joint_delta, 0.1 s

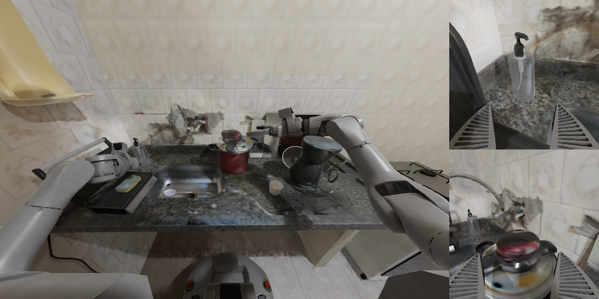R joints -34 -40 -8 -91 27 -44 57, 561 -141 284, 55 77 -31, 81 -59 -2, 119. L joints 75 43 -21 -117 -67 55 40, 476 535 128, 80 34 -50, 36 -93 -6, 101. Base. Camera -113 27 548, 87 0 -50, 0 -100 0

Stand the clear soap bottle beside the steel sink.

R500500500500500500500501 L441446597534585406569507
